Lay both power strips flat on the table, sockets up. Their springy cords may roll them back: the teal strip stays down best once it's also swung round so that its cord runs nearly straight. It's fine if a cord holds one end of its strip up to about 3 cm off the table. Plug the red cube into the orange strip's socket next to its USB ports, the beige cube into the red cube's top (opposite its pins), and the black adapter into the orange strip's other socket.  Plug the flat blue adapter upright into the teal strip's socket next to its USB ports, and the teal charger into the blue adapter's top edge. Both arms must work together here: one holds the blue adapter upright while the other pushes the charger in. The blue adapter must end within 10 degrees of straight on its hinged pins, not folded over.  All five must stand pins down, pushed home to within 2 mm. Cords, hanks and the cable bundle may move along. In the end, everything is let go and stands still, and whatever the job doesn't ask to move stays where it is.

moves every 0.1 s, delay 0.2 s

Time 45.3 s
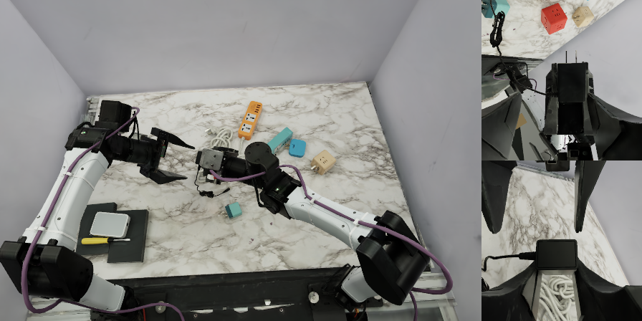C563 R465666340408511537527449582035 L459668334567570523526449582075

R508496511493498500490 L493503519528513494500
R512500525491498503490 L493503523531514494500
R510503522491497504490 L496502519525511494500
R507511524489496505490 L498503518523511495500
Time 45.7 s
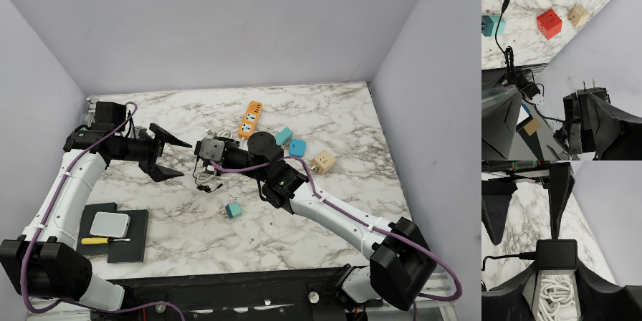C563 R467657343408509538529449581035 L457669338570565529531436570075

R503514522487493506490 L499506518521510495500
R502508527488492508490 L498509520521511495500
R502503521491493508490 L498508516517509496500
R504501522491494508490 L498508518517509496500
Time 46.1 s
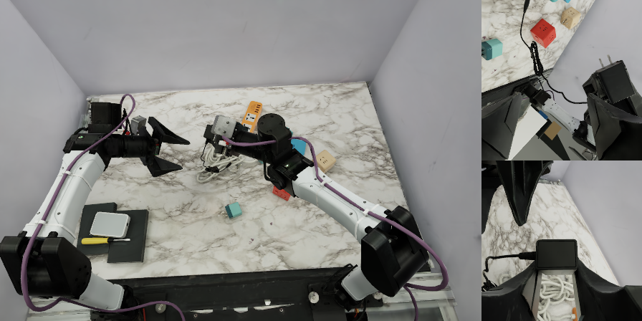C563 R471658355409508540533457584035 L455671342574558535534423554075

R503501522490493509490 L498508518518509496500
R502500528490492510490 L498510521520510495500
R502503521491493508490 L498510517517508496500
R505507522490493508490 L498510518518508496500
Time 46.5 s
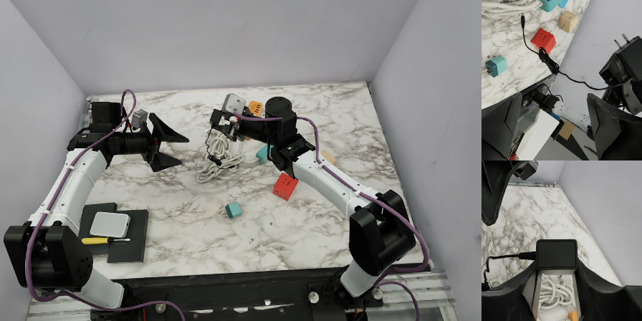C563 R474657366408504539535465587035 L454674347577552538536417542075

R503505522489493508490 L499510520519509496500
R503502529489492510490 L499511524521510496500
R502504520491493507490 L499510519517508496500
R506507522490494507490 L499510521518509496500
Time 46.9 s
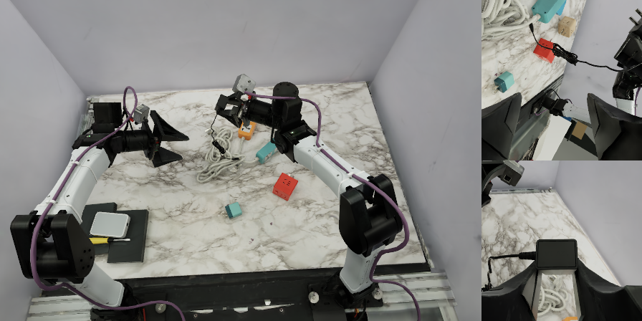C563 R477657377408500538537474589035 L453678352579546540537412529075

R505507523489494507490 L499507523521509496500
R505504531488493509490 L499510527523510496500
R502507521489494507490 L499506523520508496500
R505513521488494507490 L499506528523509496500
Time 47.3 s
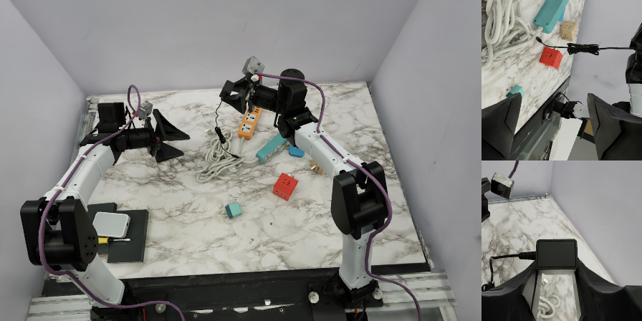C563 R481656388408495538538482591035 L452683358582541540537409518075

R506514522487494507490 L499504535527511496500
R503509520490494506490 L499502534527510496500
R500516511491495503490 L499508536527511496500
R498525501491495501490 L500510535528511496500
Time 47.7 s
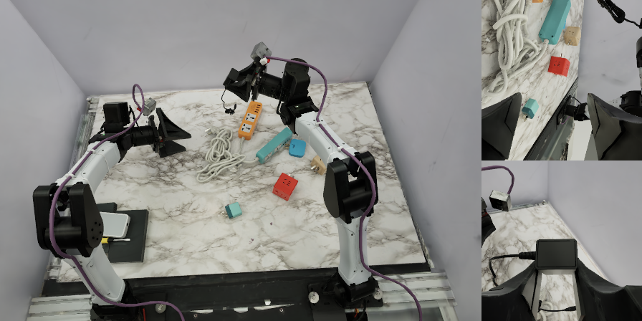C563 R484656399408491537538491592035 L452690365585534540536407504075

R497524497492495500490 L500506535527511496500
R497536496493496498490 L500507535527510496500
R496549496493496496490 L499507533526510496500
R496560495493496494490 L499507535527510496500
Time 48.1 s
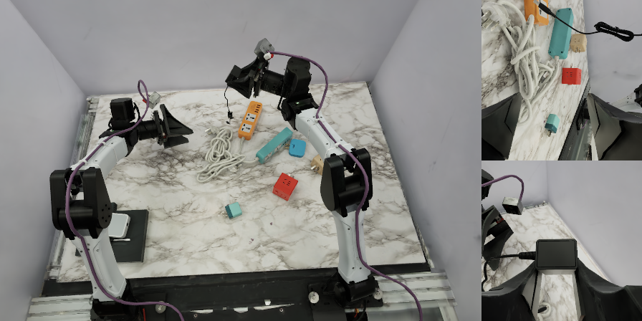C563 R485658402408491537537496593035 L452697375588526539534407486075

R496557495493496495490 L499503527523509497500
R497564495493497494490 L499505526522509497500
R497565494493497493490 L499506526523509497500
R498568493494497493490 L499509532525509497500
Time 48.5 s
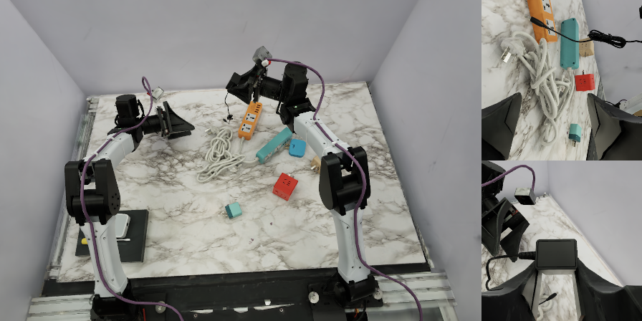C563 R485667402407494537537497593035 L452703385591519537531410470075

R498558493495497494490 L499509524520508498500
R502561491493497491490 L498504513515506498500
R505561490493497488490 L498496504511505499500
R504551489493497490490 L497489502510504499500
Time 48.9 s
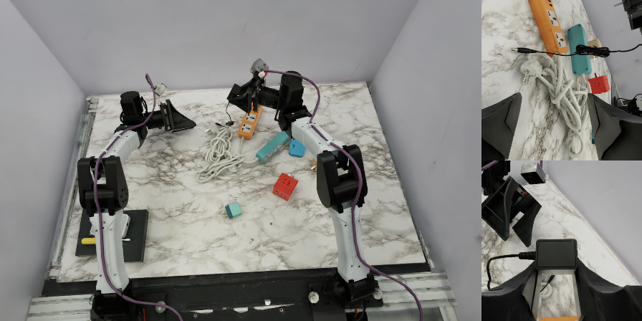C563 R485680403407499537537498593035 L452708393593512534527415456075

R510554487490497486490 L497490502509503499500
R513555485487498484490 L497491502508503499500
R516556483486498482490 L497492502508502499500
R512544484488498486490 L497493502507502499500
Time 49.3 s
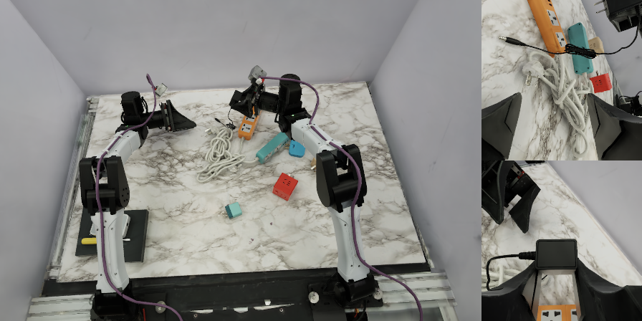C563 R487687402407508536536495593035 L453708393594511533526416453075

R509535486490498489490 L498496502505501500500
R506528487492498491490 L499498501
R505524488494498492490
R505521490495498493490 L501502500
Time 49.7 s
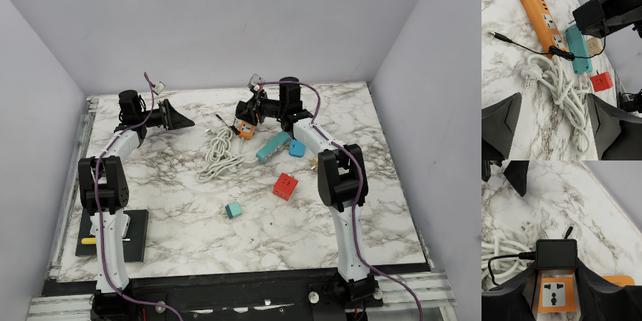C563 R491698400409523535536498593035 L452705394594508532525419447075

R504517491495498495490 L500503499
R503516491495498496490 L500503499
R502516492495498497490 L501503499
R502518492495498497490 L500503499
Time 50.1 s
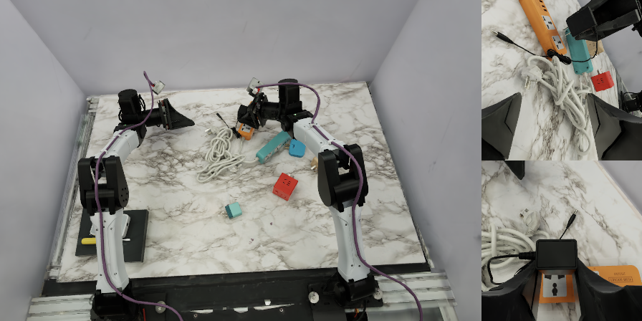C563 R492702399411528535536497593035 L452705394595508532525420446075

R501518492495497497490 L500503499
R500517492496497498490 L500503499
R500516492496498498490 L500503500
R499517491495498499490 L500502500
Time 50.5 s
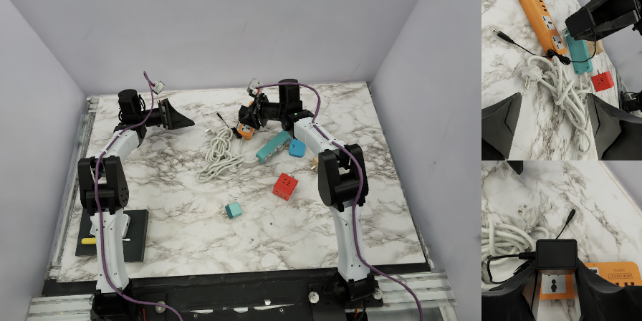C563 R493703399411530535536497593035 L452705394595508532525420446075

R499517491495498499490 L500502500
R499517491495498499490
R499516491495498499490
R499516491495498499490
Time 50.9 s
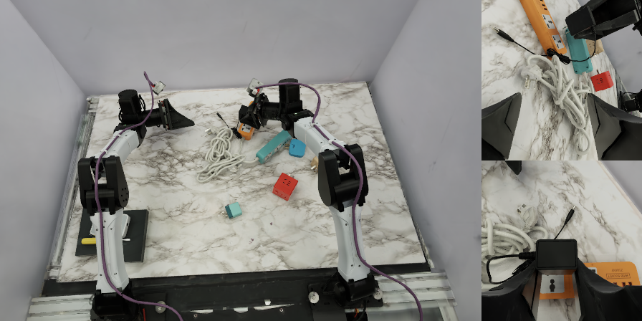C563 R493703400411530535536496593035 L452705394595508531525419447075

R499513492495498500490
R499509493497498500490
R499505495
R498501496
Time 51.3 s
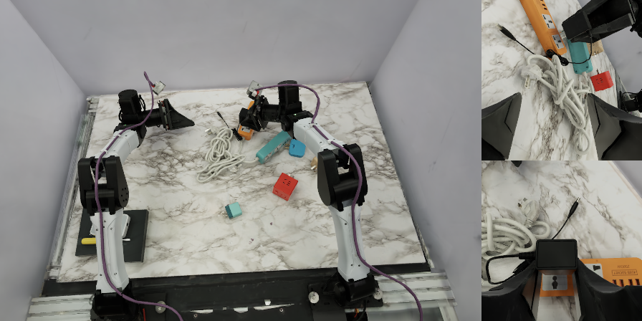C563 R493706399412533534535498594035 L452705394595508531525419447075

R498498498
R498497499
R499497500
R500497500
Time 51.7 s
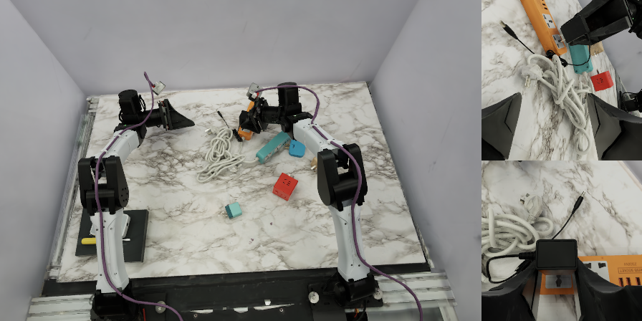C563 R493708398412533532534500594035 L452706394595508531525419447075

R500497501
R500498501
R500498501
R500498501
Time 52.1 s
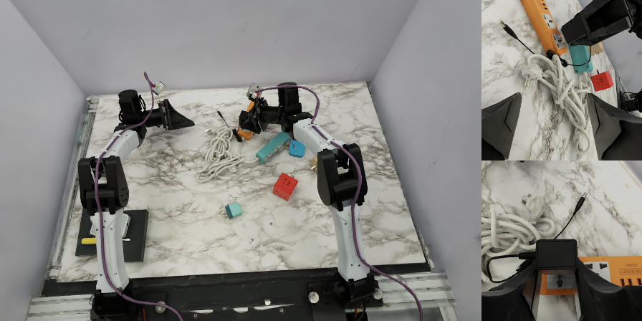C563 R493707397411533532534500594035 L452706394595509532525419447075

R500498501
R500498501
R500498501
R500498501
hold
R501501501500500499490
R502504502500500498490
R502506502499500497490
R501506502499500497490
R501505502
R501502503
R501498504
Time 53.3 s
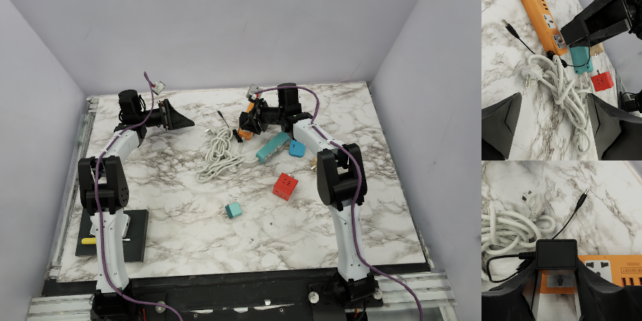C563 R493709397411534531533500594035 L452706394594509532525419447075

R501497505
R501497505
R501498505
R501500503
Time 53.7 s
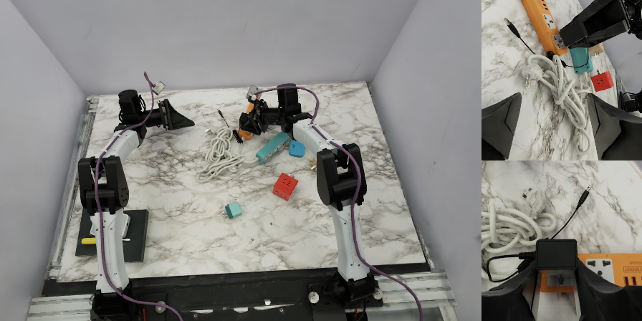C563 R494709397411535531532500595035 L452706394594509532525419447075

R501502502
R502503501
R501502501
hold
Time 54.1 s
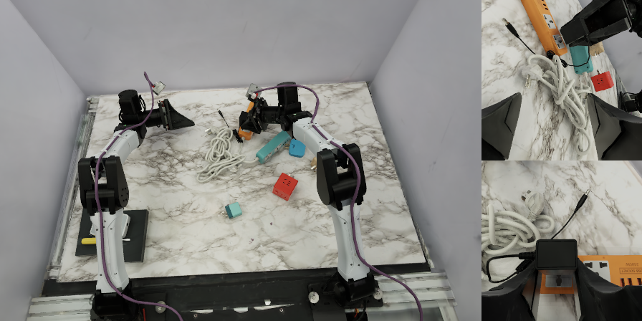C563 R493709397412535531533500594035 L452706394594509532525419447075

hold
hold
hold
hold
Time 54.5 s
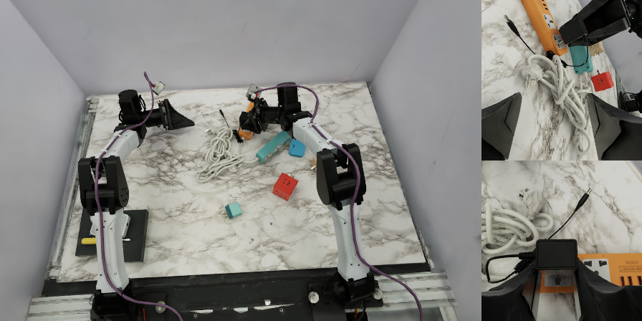C563 R494709398412536531533500594035 L452706394594509532525419447075

R498500499
R497502498500499500490
R497502498
R498503499
R498504499
R498504499
R498505499
R498505499
R498505499
R498505499
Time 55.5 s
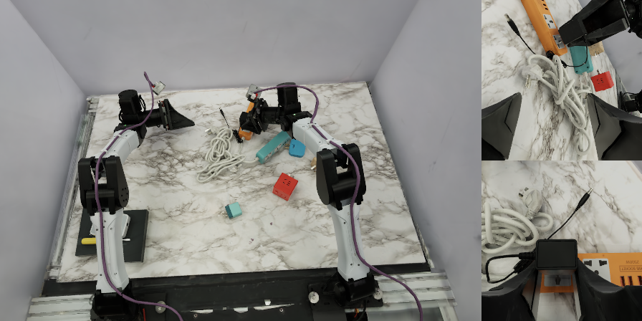C563 R494710398412536531534500594035 L452706394594509532525419447075

R498505499
R498506499
R499507499
R499509499
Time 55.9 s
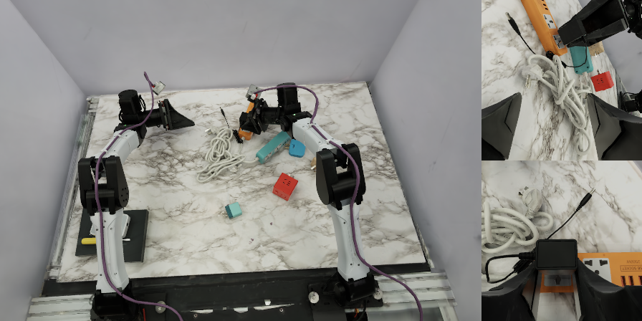C563 R494710398412536531534500594035 L452706394594509532525419447075

R499510499
R499512498
R500513498
R500515497
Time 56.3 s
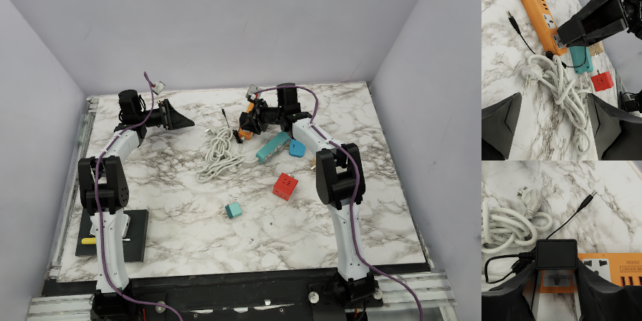C563 R494710398412536532534499594035 L452706394594509532525419447075

R500515496
R500515495
R500515495
R500515494
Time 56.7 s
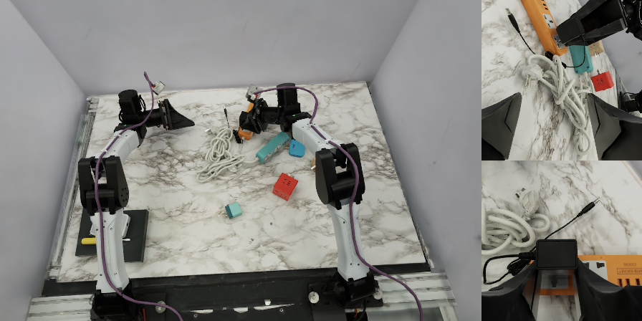C563 R494710399412535532533498594035 L452706394594509532525419447075

R500515494
R500515494
R501515494497499500490
R501515494496500499490
